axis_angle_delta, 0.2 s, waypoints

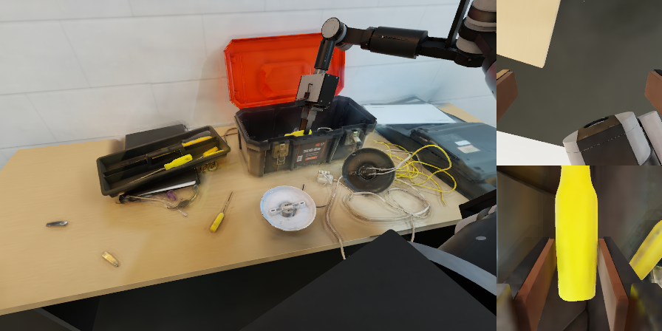R 576 -497 121, -28 40 -87, 90 -21 -39, 23. L 493 462 278, 0 1 -100, -100 0 0, 74. Base. Head -30 42. Camera 121 -30 539, 64 -37 -67, -50 -87 0

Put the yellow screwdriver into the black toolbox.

right position: 0.0 0.0 -1.1; rotation: -0.47 0.76 0.44 0.1; gripper: 0.0
left position: 0.0 0.0 0.0
base: 0.0 0.0 0.0
head: 0.2 0.0
